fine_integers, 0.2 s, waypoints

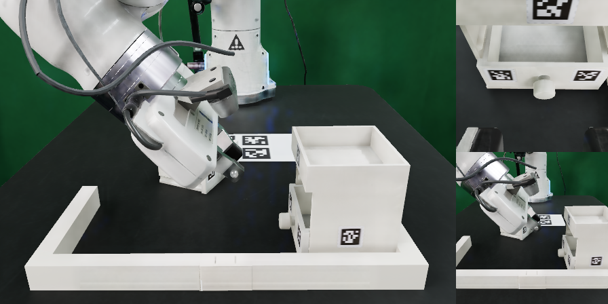R 583 -25 103, 0 72 -70, 100 -1 -1, 31. Camera 1018 -33 296, -92 1 -39, 2 100 -2
58279,-2485,10287,-17590,-17389,-7348,3065

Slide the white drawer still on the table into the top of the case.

58136,-2673,10676,-16588,-18264,-6889,3016
